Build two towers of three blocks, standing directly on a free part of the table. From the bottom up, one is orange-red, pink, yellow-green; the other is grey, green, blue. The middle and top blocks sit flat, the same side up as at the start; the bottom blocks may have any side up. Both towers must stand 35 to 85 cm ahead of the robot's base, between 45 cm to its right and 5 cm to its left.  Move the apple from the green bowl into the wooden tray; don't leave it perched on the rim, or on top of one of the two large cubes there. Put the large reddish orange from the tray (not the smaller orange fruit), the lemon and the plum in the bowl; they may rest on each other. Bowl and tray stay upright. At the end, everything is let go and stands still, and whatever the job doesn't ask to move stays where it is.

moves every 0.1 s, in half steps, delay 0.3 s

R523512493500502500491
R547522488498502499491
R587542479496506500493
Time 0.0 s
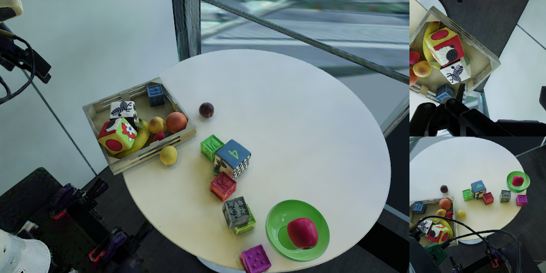C554 R401607368498596528406489531088e363539235

R606552474495508501500
R618558472493510500500
R614556472494510499500
R611556472492512498500
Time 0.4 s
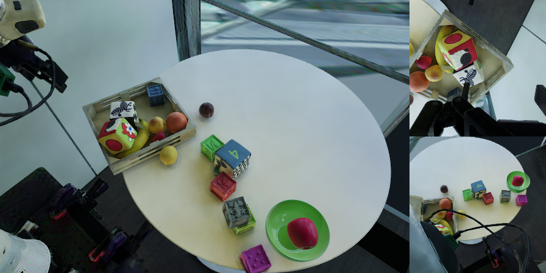C554 R413613365499597526407490535079e363536239

R614556472491514499500
R617558471490514501500
R616558473490512501500
R616558473490514501500
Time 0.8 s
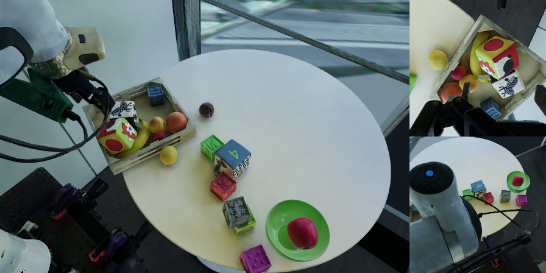C554 R437626358502598521411492544079e367529252

R614556472490514501500
R614558472490514501500
R614558472490514501500
R613560473490512501500
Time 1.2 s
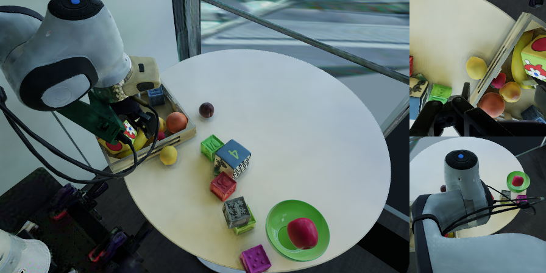C554 R460638352502599514416494554079e380522270

R612560475492512502500
R610564474494512503500
R610564474494512503500
R602564476494510503500
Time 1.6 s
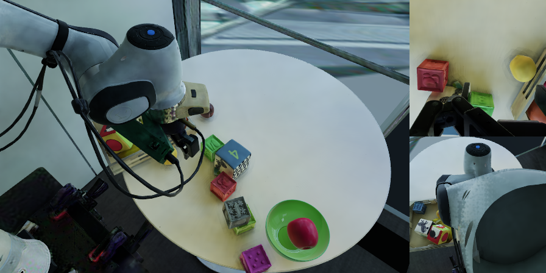C554 R484651345502600506422498563079e397523288

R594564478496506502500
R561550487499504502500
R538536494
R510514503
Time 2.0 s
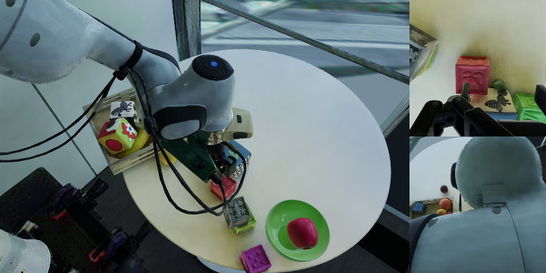C554 R506665339501600501428500569079e415530303

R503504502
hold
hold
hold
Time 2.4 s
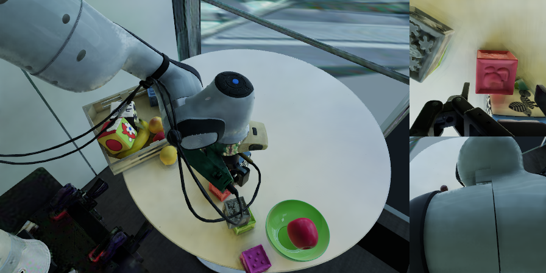C554 R513672338500600500429500570079e422536308

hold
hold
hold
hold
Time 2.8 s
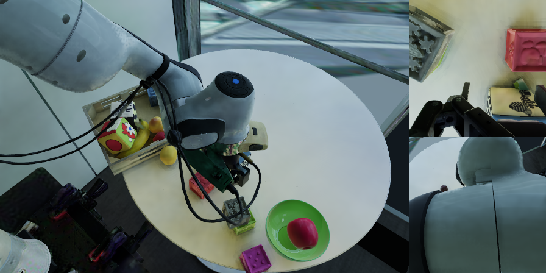C554 R513672338500600500429500570079e422536308

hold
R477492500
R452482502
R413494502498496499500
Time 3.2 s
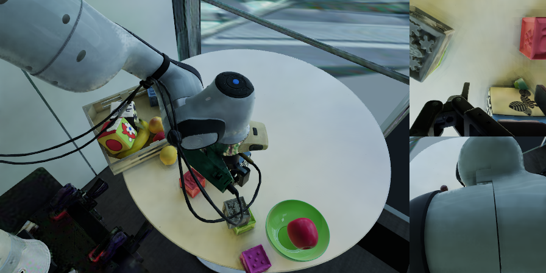C554 R513672338500600501429500570079e422535307

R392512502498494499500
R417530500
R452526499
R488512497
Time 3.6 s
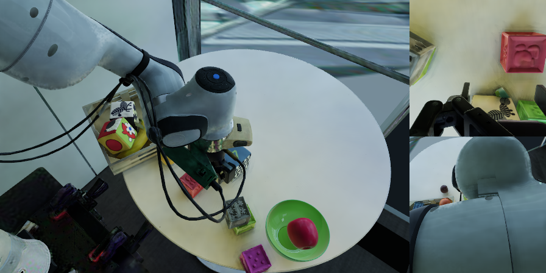C554 R500670339499600501427499568079e416531304

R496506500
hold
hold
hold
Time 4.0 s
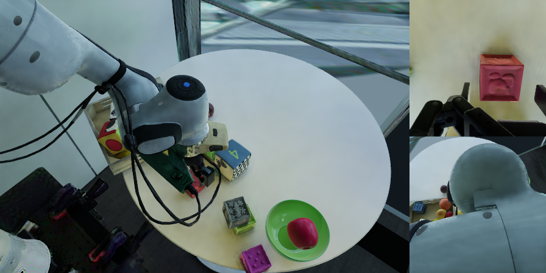C554 R491674339500600501426500568079e413530303

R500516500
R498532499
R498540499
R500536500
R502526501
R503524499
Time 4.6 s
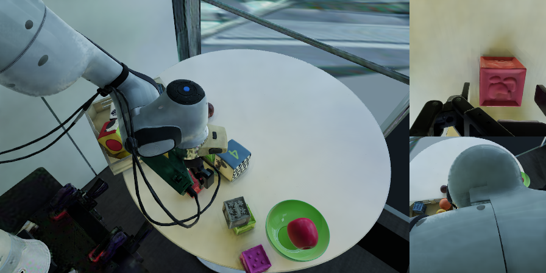C554 R491678339500600500427500568079e414531305

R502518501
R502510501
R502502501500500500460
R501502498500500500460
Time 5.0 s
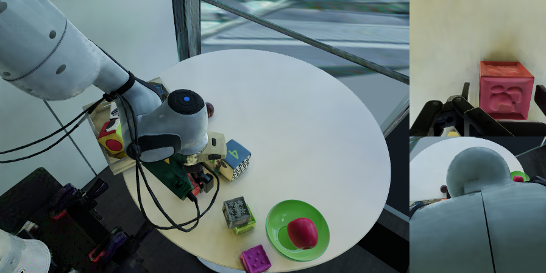C554 R491684338500600500427500568079e417533308

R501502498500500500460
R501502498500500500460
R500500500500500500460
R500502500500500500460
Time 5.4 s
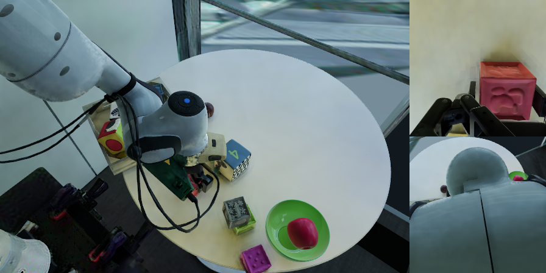C554 R491685339500600500427500568060e418534309

R500502500500500500460
R504484498500496500460
R505468496500490500490
R520460486499460502490
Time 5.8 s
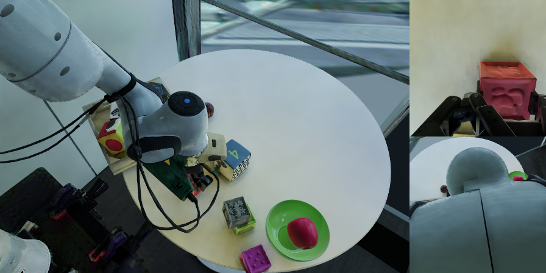C554 R491685339500600500427500568050e418534309

R532466477499434502490
R539486472500438500490
R534498478500446500490
R516520493500472500490
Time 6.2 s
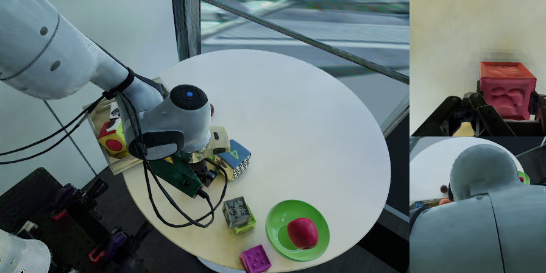C554 R493679337500600500414500550050e417532306

R507534500
R499534502
R501522503
R502504501500500500529
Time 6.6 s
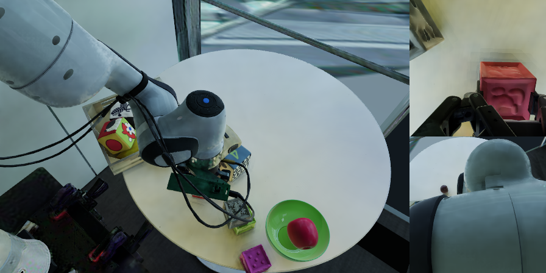C554 R499681333500600500403500523050e421534304

R502500501500500500529
R502500501500500500529
R500498500500500500520
R500498500500500500511
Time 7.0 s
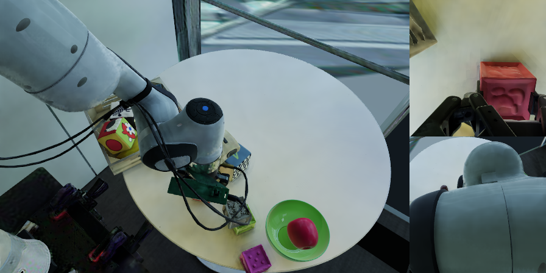C554 R499685334500600500403500523054e423536306

hold
hold
hold
R500472500
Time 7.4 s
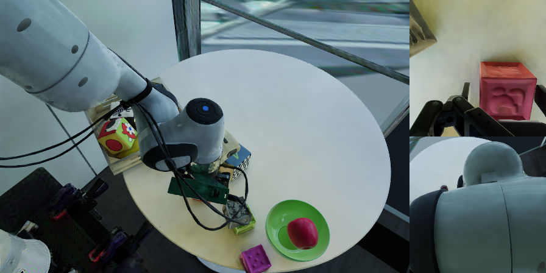C554 R499685334500600500403500523078e423536306

R500444500
R498404499499526502500
R495388497497550501500
R510408483497556501500
R524436468498558499500
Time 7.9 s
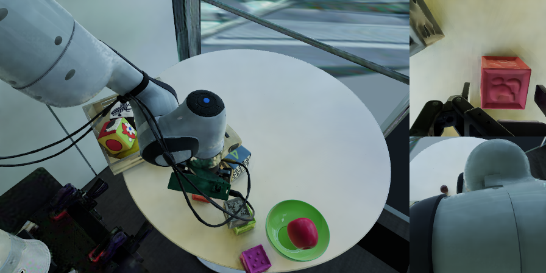C554 R499677334500600501404500527078e419533303

R552470440497566501500
R564480431497574501500
R574494425499570502500
R574506425500564500500
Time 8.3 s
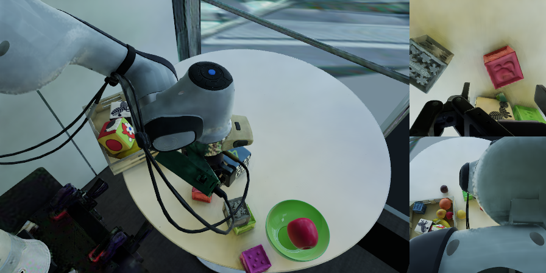C554 R503659329500600501425500566078e411527296

R554520448500544500500
R532524470498522499500
R512514495500508500500
R505504499
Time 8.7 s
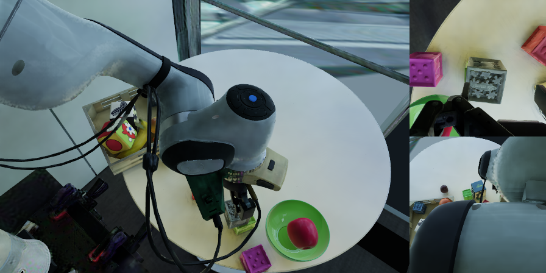C554 R517658313500600500466500594078e417530296

hold
hold
hold
hold
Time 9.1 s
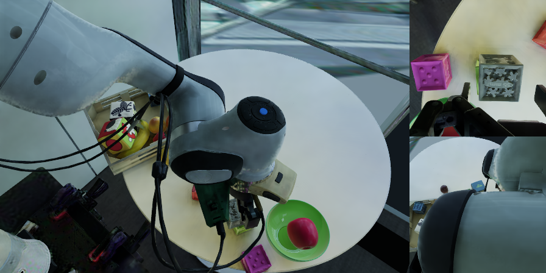C554 R520661311500600500472500596078e420532298

R498516499
R498530499
R501540498
R502536501
R502528501
R502524501
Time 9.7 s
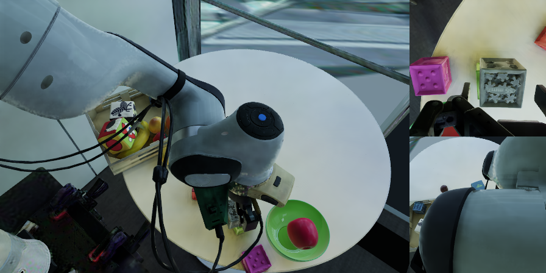C554 R520665311500600500472500596078e421532299

R502518501
R502512501
R502504501500498500460
R502502501500498500460
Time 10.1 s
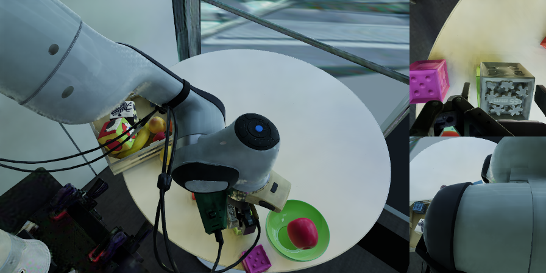C554 R520670311500600500472500596078e424535301

R502502501500500500460
R502502501500500500460
R502502501500500500460
R503502499500500500460
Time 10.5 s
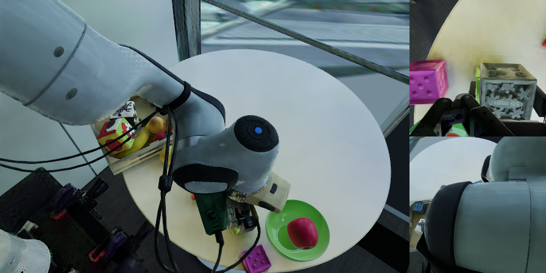C554 R520671311500600500471500596060e425535301

R502502501500500500460
R502476504500500500460
R501452505
R509428540
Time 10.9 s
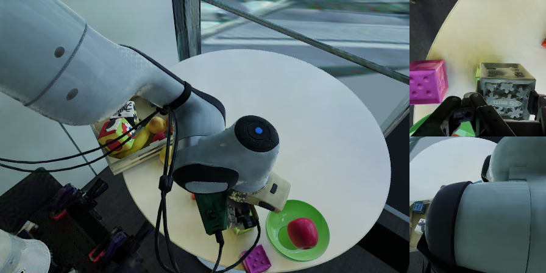C554 R520671311500600500471500596050e425535301

R513422573
R523446606
R527468613
R531488613
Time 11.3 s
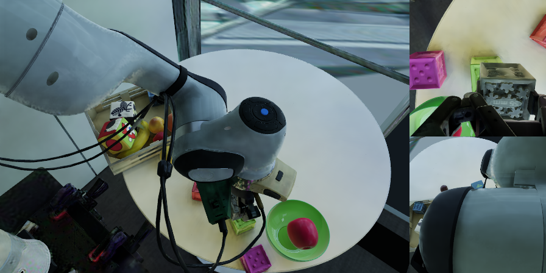C554 R522661316500600501471499596050e422533300

R531492618
R530500619
R532506619
R534520615
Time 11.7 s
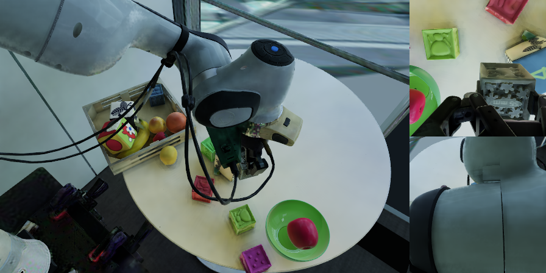C554 R527655341500600500471500596050e424537308

R533524614
R528536602
R525542591
R518554564
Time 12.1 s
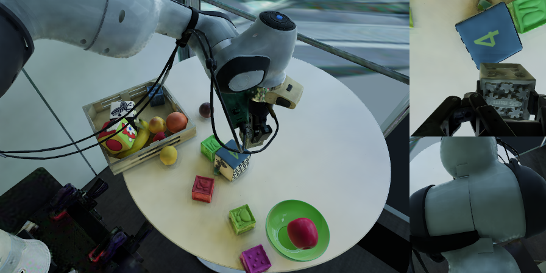C554 R534658366500600500471500596050e431548319

R513560545
R507560520
R505556507
R503546499
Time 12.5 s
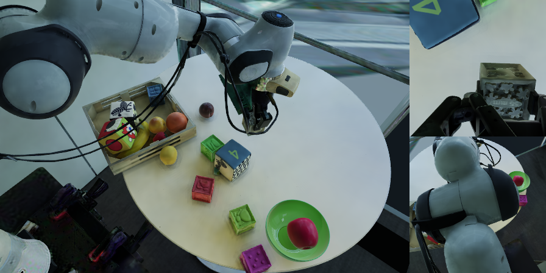C554 R538669383500600500471500596050e438563327

R502536501
R500524504
R501516503
R502506501500500500529
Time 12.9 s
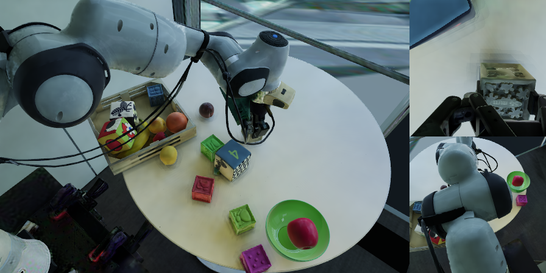C554 R539682384500600500471500596050e441570329

R502502501500500500529
R502502501498500499529
R501500503500500500520
R499494502501500498511
